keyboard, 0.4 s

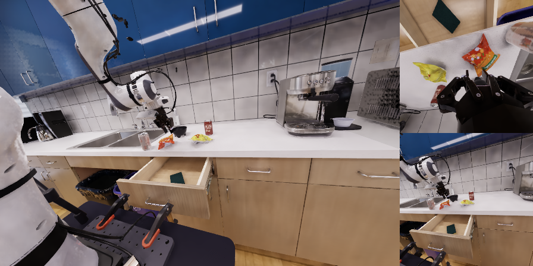R -223 185 701, 15 95 27, -89 1 46, 45. Camera 464, -4 30 95, 99 14 0

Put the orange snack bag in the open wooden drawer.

> w20 i1 e1
